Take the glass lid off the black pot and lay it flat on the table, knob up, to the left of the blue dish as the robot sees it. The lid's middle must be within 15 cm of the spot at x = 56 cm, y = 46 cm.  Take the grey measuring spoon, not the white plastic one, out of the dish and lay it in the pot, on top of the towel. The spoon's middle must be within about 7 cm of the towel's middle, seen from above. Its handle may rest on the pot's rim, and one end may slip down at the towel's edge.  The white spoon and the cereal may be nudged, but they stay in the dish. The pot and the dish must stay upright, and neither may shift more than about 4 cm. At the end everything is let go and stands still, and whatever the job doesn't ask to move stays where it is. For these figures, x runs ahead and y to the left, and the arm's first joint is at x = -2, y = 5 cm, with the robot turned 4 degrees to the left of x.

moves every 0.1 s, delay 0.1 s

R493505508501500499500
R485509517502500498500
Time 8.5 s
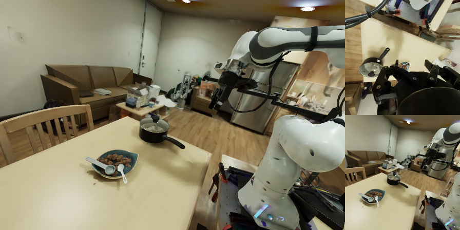C523 R554552391474593475490472405087e664480333

R471518533504499496500
R459525546505499494500
R450531559505498492500
R444535567506497491500
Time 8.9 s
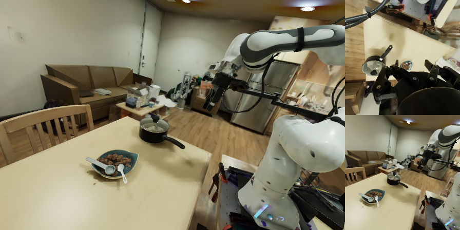C523 R547556398474594479488475404087e657475338

R441537572507497490500
R439537573507497490500
R438537573507497490500
R438536574507498490500
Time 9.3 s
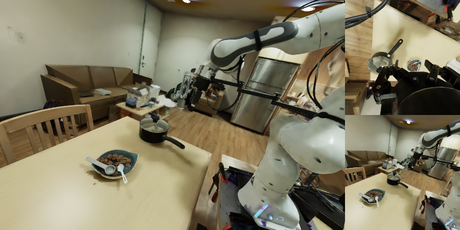C523 R532566415481597484488482402087e631465351

R438536575507498491500
R437536576507498491500
R437537576508497491500
R437537576508497491500
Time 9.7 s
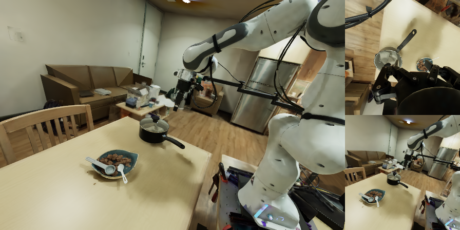C523 R516576434489599490487488402087e599465359

R440536571508497491500
R444534567507497492500
R455527553504497493500
R463520541502498495500
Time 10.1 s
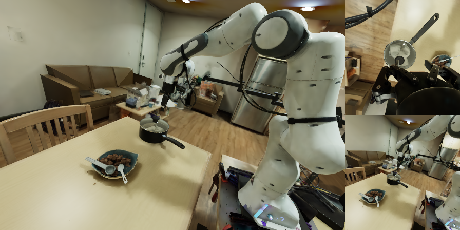C523 R501586453496600499488499401087e573476365

R476510527500498497500
R485502515
R491497507
R493495503
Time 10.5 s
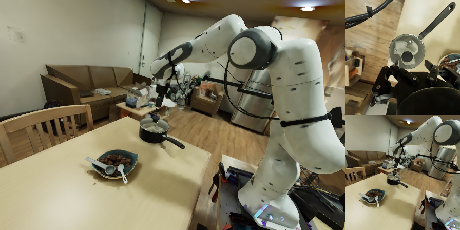C523 R495591461501600502489502401087e563485369

R495495501
R495497500
R496499501
R497500501
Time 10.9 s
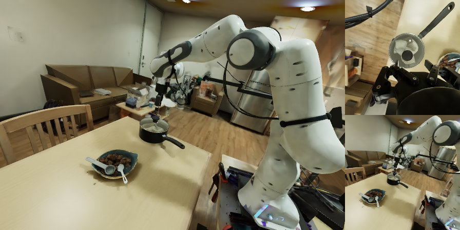C523 R494590461500600501490501401087e563485370

hold
hold
hold
hold
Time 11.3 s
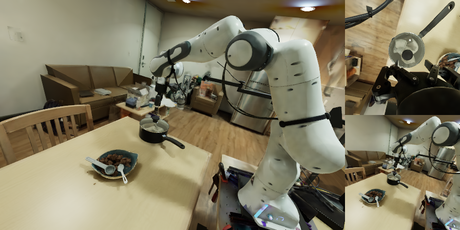C523 R493590461500600500490500400087e562486371

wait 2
R501511501
R500523503
R499538505
R498549508
R497549509
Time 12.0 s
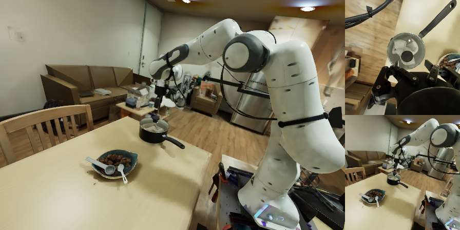C523 R493596461500600498490498401087e561488372

R497544509
R498533506503500501500
R498524504503500501500
R498513504503500502500
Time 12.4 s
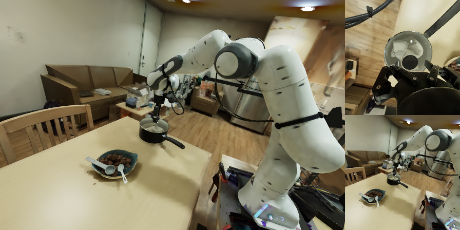C523 R494610462502600498490498401087e557494375

R498506504503500502500
R498501504503500502500
R499500504
R499500503
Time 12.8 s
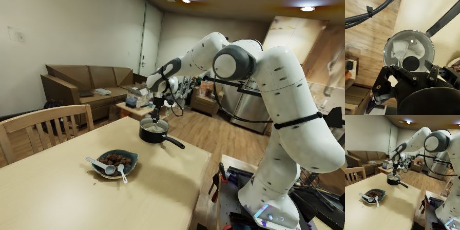C523 R493612462501600498490498401087e556495375

R499500503
R500501501502500501460
R501502499501500501460
R502502498500500500460
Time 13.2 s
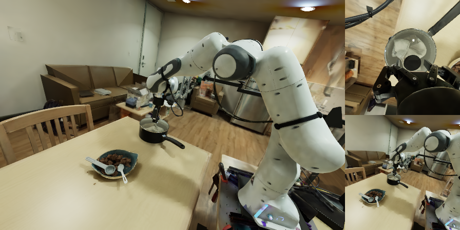C523 R493612463500600500490500401078e556495375

R501501498500500500460
R501499498500500500460
R500499499500500500460
R500499499500500500460
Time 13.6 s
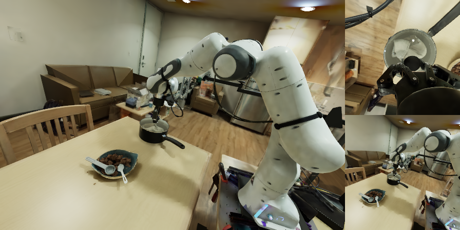C523 R493613463500600500490500401055e556495375

R500499499500500500460
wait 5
R500487500
R500475500
R500459500
R501446499
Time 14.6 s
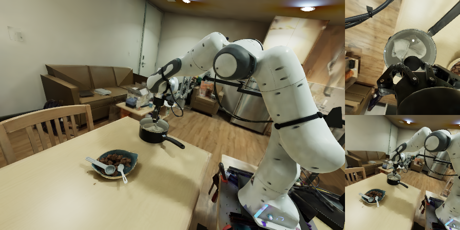C523 R492610463499600500490500401055e557493374

R499443489
R497445479
R491459459500502497490
R488472443499503497490
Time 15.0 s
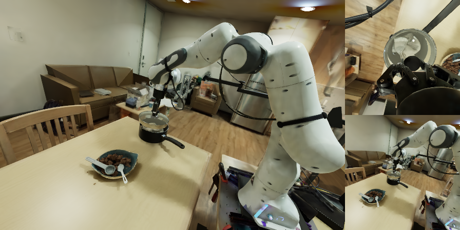C523 R490598460497600500491500400055e560488372

R484485428499504496490
R482493422500505496490
R480496420501505497490
R478497422502506498490
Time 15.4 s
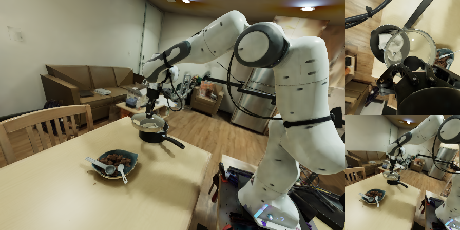C523 R482596438499600498489498401055e563483363

R478496423502506499490
R477495425502506499490
R476495426502505499490
R475495427503505499490
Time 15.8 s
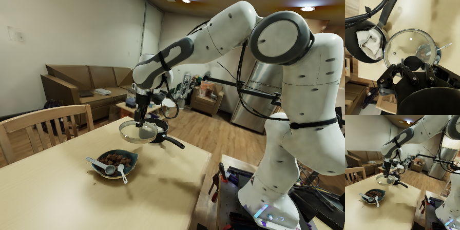C523 R473598408500600497486497401055e564480353

R474496427503506500490
R473496428503506500490
R473497428503506500490
R472497429503506499490
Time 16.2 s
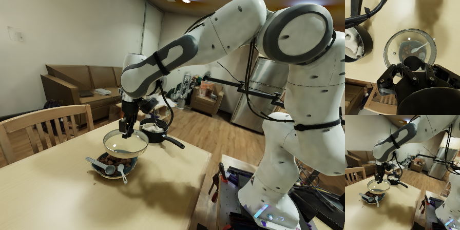C523 R465599385500600498483498402055e564479346

R470497430503506499490
R467498430503506499490
R463499431503506499490
R461502432504505499490
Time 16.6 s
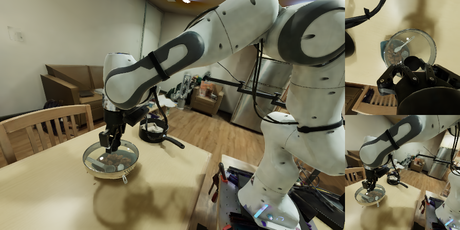C523 R458600360499600497479496402055e563480339

R460504432504505499490
R460505431504506498490
R460509432504506498490
R461513434504506497490
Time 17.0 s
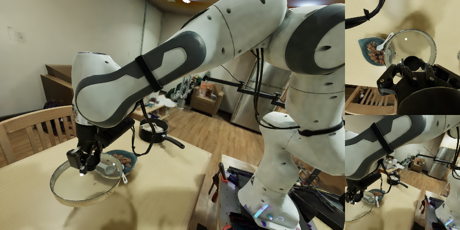C523 R449601335498600496476496403055e559485331

R465521446504505497490
R469528458504504497490
R475537474504503497490
R479542485504503497490
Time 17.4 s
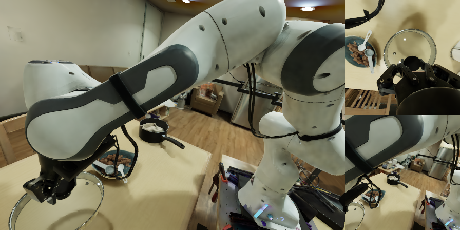C523 R442609315498600497474497403055e552494324

R483544495503503498490
R485543499502503499490
R486534501502503500490
R486526501
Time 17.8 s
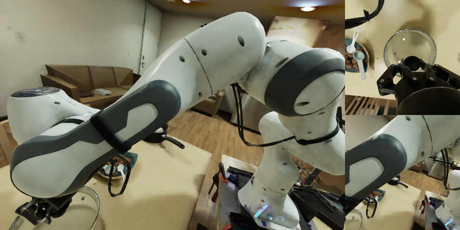C523 R441621313500600500474500403055e548501322

R486518501
R487514500
R487508500
R488504501
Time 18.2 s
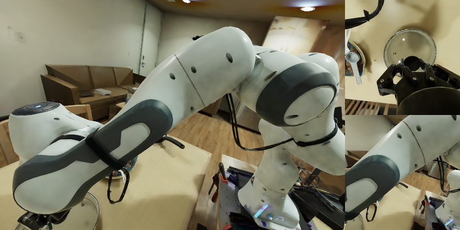C523 R441628313500600501474501403055e546506321

R489501501
R489499501
R489499501
R490500500
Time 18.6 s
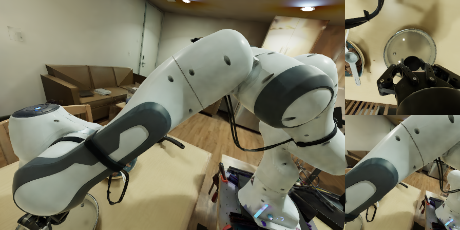C523 R440628313500600501474500404055e545506321

R492500500500502499532
R495499500500501499532
R498499500500500498532
R502501500500500498524
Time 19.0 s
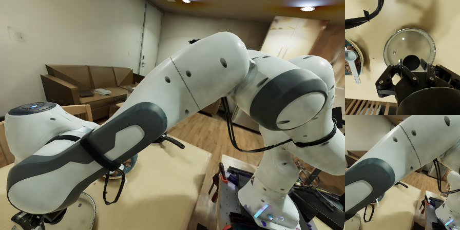C523 R437627313498600500472500404068e544508321

R505504501500500498514
R507507501
R508507501
R507507500
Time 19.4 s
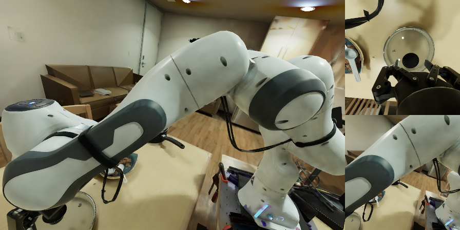C523 R436627313498600500472499404087e544508321

R505504500
R504502500
R502500501
R502499501
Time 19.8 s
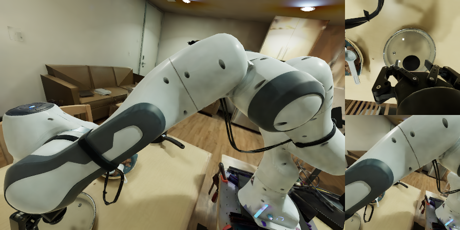C523 R437628313500600500472500404087e544508321

R502499501
R502499501
R502499501
R501498500
R501498500
R501498500
R501498500
R501498500
R501485500
R501473500
R500459509500500500460
R500450519501500499460
R498459545501500499460
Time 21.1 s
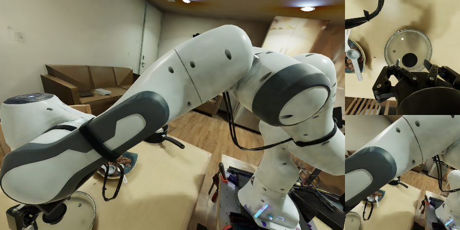C523 R437621313499600499471499404078e545505322

R496472567502499499469
R495489585502498499479
R493500593502498499489
R492505593502497499500
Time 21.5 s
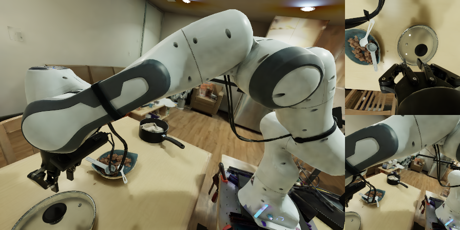C523 R435612331499600498469498405042e546500329

R490506590502497499500
R488506582502497499500
R484507576502497500500
R483508560502497500500
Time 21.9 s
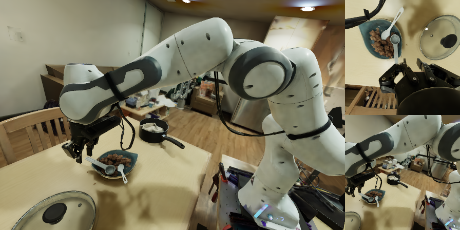C523 R435612359500600498469498405041e544501340

R483508545502497500500
R485508525502497500500
R486507510502497500500
R488506502502497500500
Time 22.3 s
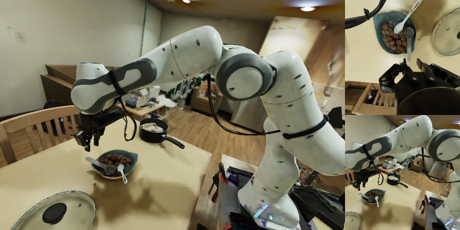C523 R433612374500600499469499405041e542504346

R489506500501497500500
R491505500
R491505500
R492505501
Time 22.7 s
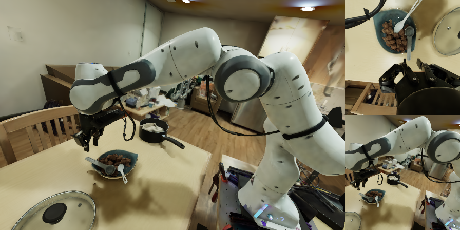C523 R432613373500600499471499404041e541506346

R493503501
R496501502
R498499503
R500498503
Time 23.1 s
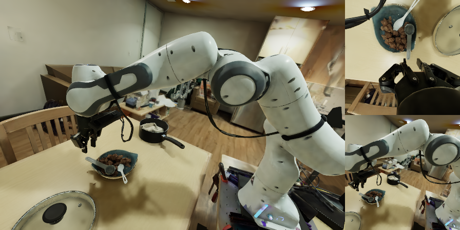C523 R430614373500600500472500404041e540508346

R501498502
R502499501
hold
R502500499
